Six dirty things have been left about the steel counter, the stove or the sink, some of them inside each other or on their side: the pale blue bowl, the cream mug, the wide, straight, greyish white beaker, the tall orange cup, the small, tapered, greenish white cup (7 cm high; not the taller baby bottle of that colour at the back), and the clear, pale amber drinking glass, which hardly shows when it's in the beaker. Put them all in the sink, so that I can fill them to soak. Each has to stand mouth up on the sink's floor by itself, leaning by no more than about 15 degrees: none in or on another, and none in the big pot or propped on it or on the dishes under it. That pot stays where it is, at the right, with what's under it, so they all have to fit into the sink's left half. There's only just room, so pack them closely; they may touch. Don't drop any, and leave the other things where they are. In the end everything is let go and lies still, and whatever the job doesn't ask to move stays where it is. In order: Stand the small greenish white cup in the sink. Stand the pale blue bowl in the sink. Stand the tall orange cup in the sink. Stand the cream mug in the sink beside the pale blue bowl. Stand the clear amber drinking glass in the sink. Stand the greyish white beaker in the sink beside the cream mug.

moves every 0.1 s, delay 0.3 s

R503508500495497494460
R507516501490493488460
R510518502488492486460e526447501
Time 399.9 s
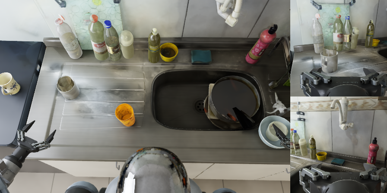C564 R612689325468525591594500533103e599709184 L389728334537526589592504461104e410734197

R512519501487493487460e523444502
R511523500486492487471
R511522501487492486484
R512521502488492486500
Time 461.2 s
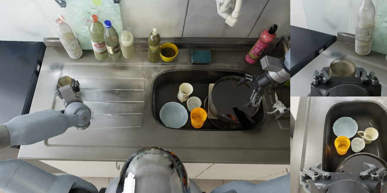C564 R590726357460592496506506600102e627641272 L396736391455548575587507548064e372648288

L500492501
L500484501
L501461502
L502444501
L504434503
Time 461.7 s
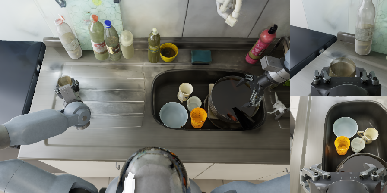C564 R590726357460592496506506600102e627641272 L396735391455548575587507548064e371647287

L504435503
L502460503
L501483503
hold
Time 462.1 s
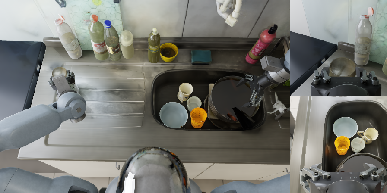C564 R590726357460592496506506600102e627641272 L397715391455549574587508548064e369644277

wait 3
L514495502501504503490
L528491503503509505490
L538489503503511505490
L539492502502511504490
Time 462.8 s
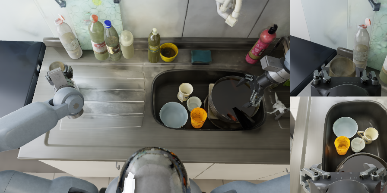C564 R590726357460592496506506600102e627641272 L398707392455547576588508547064e370642275

L539490503502511504490
L538492502502510504490e513483511
L538492503502510504490e514483512
L538493503501510504490
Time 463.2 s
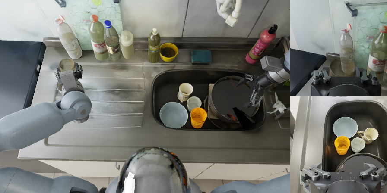C564 R590726357460592496506506600102e627641272 L411704393463542583593512535064e373638278

L538494502501510503490
L539494502501510503490
L538495502500510503490
L538495503500510503490
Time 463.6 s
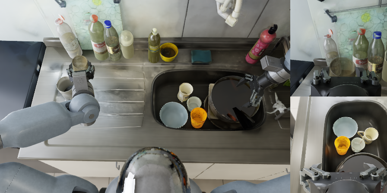C564 R590726357460592496506506600102e627641272 L426701394473538588596517522064e378632282

L538496503500509503490
L538496502500509502490
L538496503500509502490
L537496503500509502490
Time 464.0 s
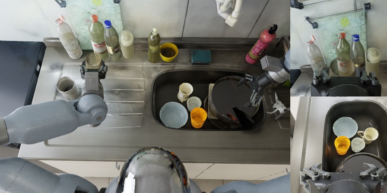C564 R590726357460592496506506600102e627641272 L441699395484537591597521509064e383628287

L536497503500509502490
L536497503500509502490
L537498504500509501490
L537498504499508501490
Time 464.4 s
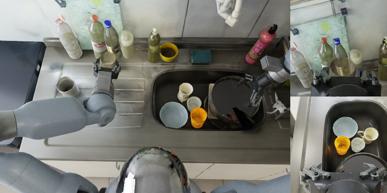C564 R590726357460592496506506600102e627641272 L457698396495537593597524496064e389624292

L536499504499508501490
L537498504500509501490
L536499503499508501490
L537499503499508501490
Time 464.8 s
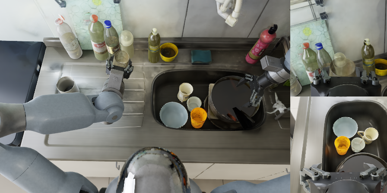C564 R590726357460592496506506600102e627641272 L472697397505538592595526484064e395622297

L537499504499509501490
L536500504499508500490
L536499505499508500490
L537501504499508500490
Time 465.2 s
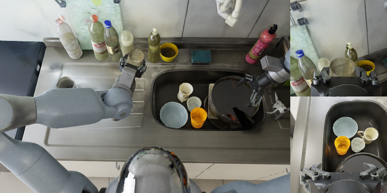C564 R590726357460592496506506600102e627641272 L487698397516540590592527472064e401620302

L536501505499508500490
L537502504499508500490
L536502505499508500490
L536503504498508499490
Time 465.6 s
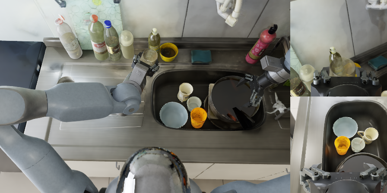C564 R590726357460592496506506600102e627641272 L502699398527542587588526460064e407620307

L535503504498507499490
L536504504498507499490
L537505504498508499490
L535506505498508499490
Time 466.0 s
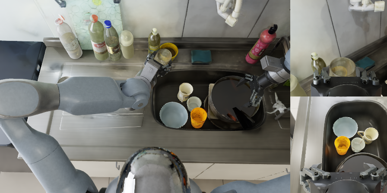C564 R590726357460592496506506600102e627641272 L517700399537544582583525449064e414621312

L535507505498508499490
L535507505498508499490
L534509505498507498490
L534510505498507498490e511520519
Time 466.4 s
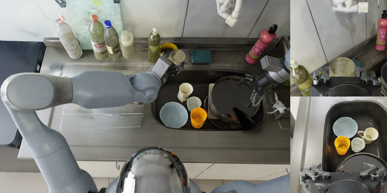C564 R590726357460592496506506600102e627641272 L531704400546547575576522439064e421624317

L534511504497508498490e510523519
L533514505496508497490
L532515506497508497490
L531517505497507498490
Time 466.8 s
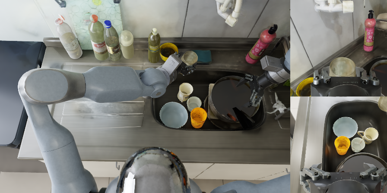C564 R590726357460592496506506600102e627641272 L545708400556549567569519430064e427629324

L528519505497507498490
L526522504496508497490e507533518
L523525505496507497490e504538518
L517530505496506497490
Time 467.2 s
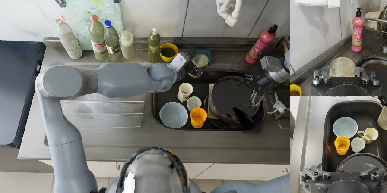C564 R590726357460592496506506600102e627641272 L559716401564550557560513421064e433637330

L514531504496506497490
L511533503496505497490
L505535504498503498490e501534510
L501536503e499535508
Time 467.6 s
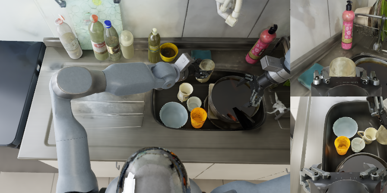C564 R590726357460592496506506600102e627641272 L567727401572551547551506414064e436650336

L500536501
L501534501
L501536501
L500537501e501533503
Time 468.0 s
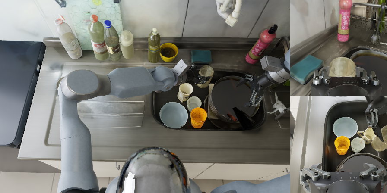C564 R590726357460592496506506600102e627641272 L569742402575551542548503412064e438662340

L500536500e500535502
L500532501
L500526502
L501521501
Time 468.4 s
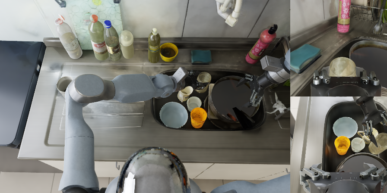C564 R590726357460592496506506600102e627641272 L569756402575551542547503412064e440673341

L500512500e498516499
L501509500e497516499
L501508501
L500510501
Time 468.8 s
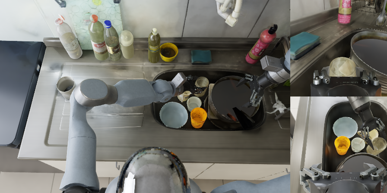C564 R590726357460592496506506600102e627641272 L569767402575551542548503412064e441681341

L501508500
L501506500
L501506500
L502505500
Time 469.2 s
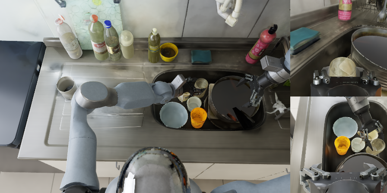C564 R590726357460592496506506600102e627641272 L569771402575551543548503412064e440686341

L502505499
L502505499e499509499
L501502500e498508499
hold
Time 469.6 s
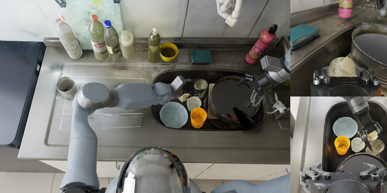C564 R590726357460592496506506600102e627641272 L569773402575551543548503412064e441688341

L500498501
hold
hold
L501499500500500499523
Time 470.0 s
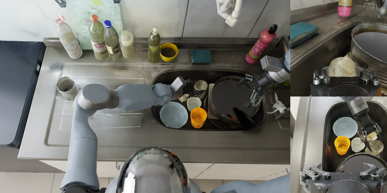C564 R590726357460592496506506600102e627641272 L569775402575551543548503412064e441690341

L500499500500500500523
L500500500500500500519
L499501500500500500506
hold
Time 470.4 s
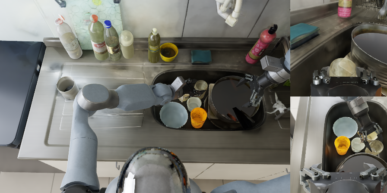C564 R590726357460592496506506600102e627641272 L570774402575550543548503412080e441690341

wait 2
L500491499
L500481499
L501459501
L501443500
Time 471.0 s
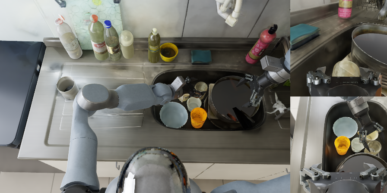C564 R590726357460592496506506600102e627641272 L569774402575550543548503412085e440689341

L502447500501500500460
L502460498500501500460
L501471496499501500460
L500468500500500500478e491490498
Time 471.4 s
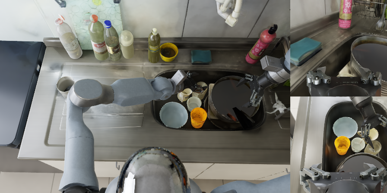C564 R590726357460592496506506600102e627641272 L569758403575550543549503413081e436680341

L501480500501500500490e494497499
L502492499
hold
hold
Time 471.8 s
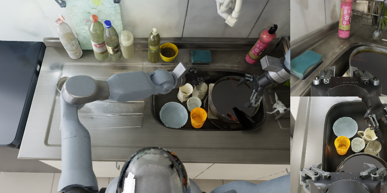C564 R590726357460592496506506600102e627641272 L569744403575550543548503412036e433674341

hold
L497501500500500501500e499497500
L487504503499499503500e497490499
L471506508499498507500e493478497
L454507514500496511500e489467494
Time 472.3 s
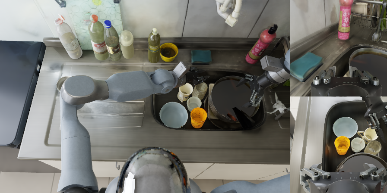C564 R590726357460592496506506600102e627641272 L569744402575550543548503412035e433673340

L438507517500494513500e486458491
L422506520499492515500e483452486
L405502522498489516500e481447480
L392494522497486516500e479443474
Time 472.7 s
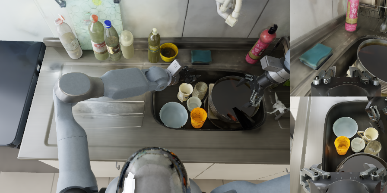C564 R590726357460592496506506600102e627641272 L556747406567559545551507414035e430664338

L380488519496483515500e478442467
L371480513496480512500e477444461
L367475504495478510500e476447455
L369471493494476507500e477452451
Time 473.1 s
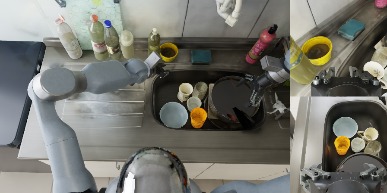C564 R590726357460592496506506600102e627641272 L510747416540574553565517426035e421641328

L376469483494475504500e478458448
L385471472495474501500e478464447
L399474465495475497500e479471447
L414479460495477495500e481477449
